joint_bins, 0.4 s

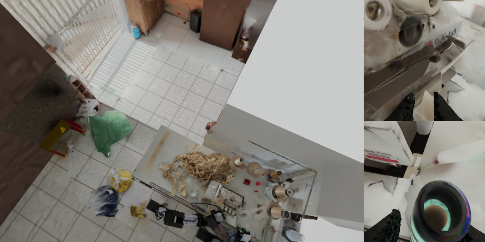R joints -79 91 43 -50 -55 -97, 176 -410 65, 79 23 -56, 25 -97 -5, 43. L joints -73 110 56 29 -27 -14, 220 -235 106, 67 -64 -38, -68 -73 4, 19. Camera 200 122 1762, 32 16 -94, 46 -89 0

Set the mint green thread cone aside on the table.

128 127 127 129 128 127 179 121 132 133 94 122 108 18
